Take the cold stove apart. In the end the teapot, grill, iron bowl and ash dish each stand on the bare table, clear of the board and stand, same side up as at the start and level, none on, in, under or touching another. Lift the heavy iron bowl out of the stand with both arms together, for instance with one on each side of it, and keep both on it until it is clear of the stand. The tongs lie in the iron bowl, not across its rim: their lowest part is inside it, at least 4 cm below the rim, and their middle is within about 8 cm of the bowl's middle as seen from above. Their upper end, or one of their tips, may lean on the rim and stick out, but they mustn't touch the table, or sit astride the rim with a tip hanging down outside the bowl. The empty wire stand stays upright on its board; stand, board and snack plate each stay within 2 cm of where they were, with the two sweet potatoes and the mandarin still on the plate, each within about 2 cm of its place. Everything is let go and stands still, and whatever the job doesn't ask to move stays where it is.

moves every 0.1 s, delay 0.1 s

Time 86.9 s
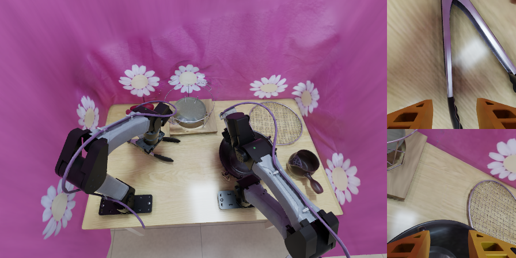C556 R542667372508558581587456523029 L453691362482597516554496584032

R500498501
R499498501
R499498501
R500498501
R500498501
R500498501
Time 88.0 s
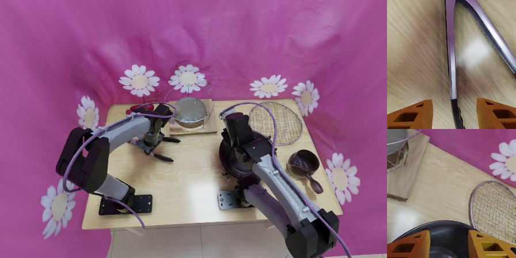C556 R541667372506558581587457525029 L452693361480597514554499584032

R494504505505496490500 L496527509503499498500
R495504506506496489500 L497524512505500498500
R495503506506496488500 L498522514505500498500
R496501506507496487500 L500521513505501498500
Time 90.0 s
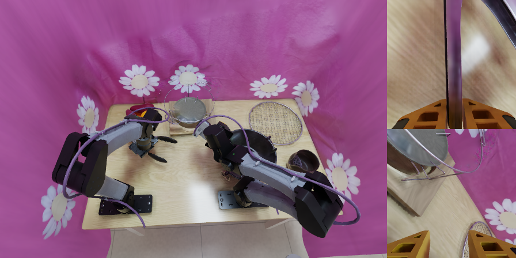C556 R524677376498546589550423540029 L445698361484597517565498576007

R492500505508495488500 L490458505502531499493
R487504505509493485500 L491457505502532499493
R483507506510492484500 L491457505503533499493
R478511506512490482500 L491457505503533499493
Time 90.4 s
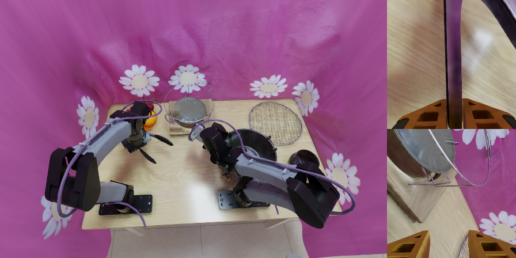C556 R520681377495543590537417542029 L441688362489597519582498557007

R475510507514489481500 L492457504503533499493
R472508509515488482495 L493457504503533499493
R473503510516489484495 L494460504504531499493
R480494509515493490500 L498468503505524498493
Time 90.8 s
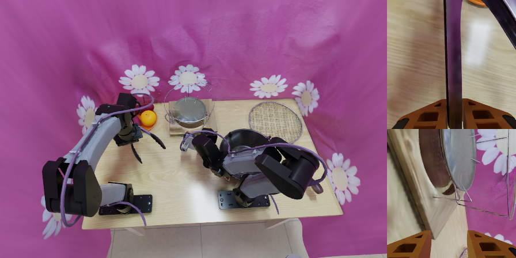C556 R512691378491542590511410543026 L437679363495598520594498533007

R484491510514494493500 L501474503505519498493
R488491510512496495500 L503478503505514498493
R491497510510497494500 L502477505506511498493
R493496508508498495500 L502479506507508498493
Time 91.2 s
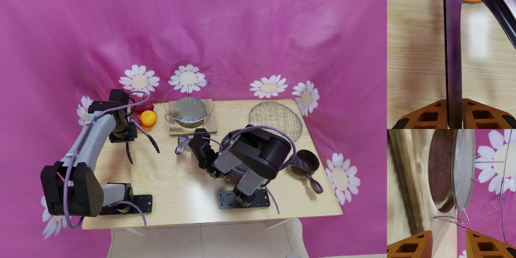C556 R507693380486536592499407536024 L435675363498598519599499517007

R494494509507499498500 L502481506507505498493
R494493509506499499500 L503483506507504498493
R494495510505499499500 L503483507508502498493
R494496511505499499500 L503483508508502498493
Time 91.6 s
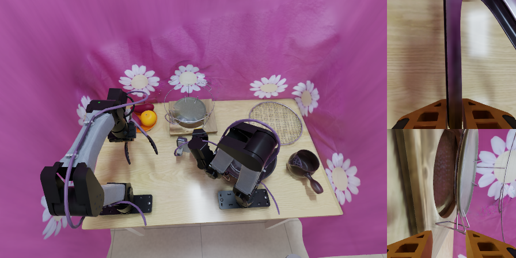C556 R506695381486534593495406534024 L435675362499598518599499512007

R495495510505499500500 L503483508508501498493
R495495510504499501500 L502485507507501499493
R495495510504499501500 L501490505505501499493
R496494509503500501500 L501496502
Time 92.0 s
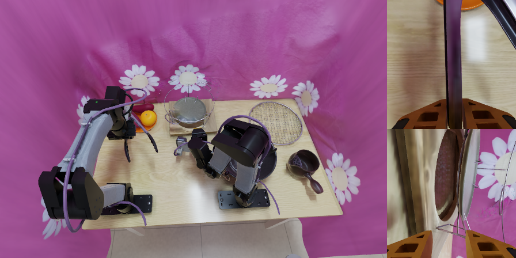C556 R505696383486533593494406532024 L436671364501597523599496511007

R497494507503500501500
R497493506
R498494505
R498494505
